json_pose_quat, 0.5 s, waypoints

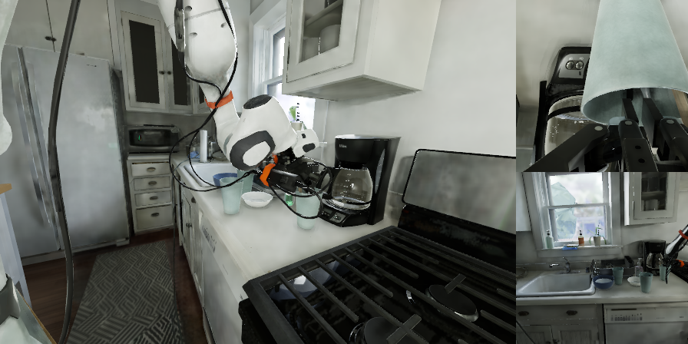R 645 -251 133, 66 -23 -72, 34 94 0, 13. Camera 17 -405 319, 85 47 -21, 49 -87 4
{"arm": {"position": [0.645, -0.251, 0.133], "rotation": [0.372, 0.158, 0.913, -0.064], "gripper": 0.013}}

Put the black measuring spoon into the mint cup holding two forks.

{"arm": {"position": [0.643, -0.251, 0.136], "rotation": [0.369, 0.159, 0.913, -0.065]}}
